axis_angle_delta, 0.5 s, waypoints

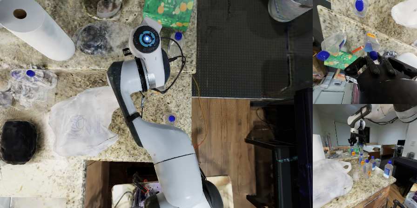R 778 98 284, 32 9 -94, -25 97 0, 31. Camera 449 68 1091, 11 -3 -99, -9 -100 2

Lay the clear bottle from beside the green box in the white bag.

position: -0.2 0.0 0.3; rotation: -0.38 -0.46 -0.80 0.2; gripper: 6.0
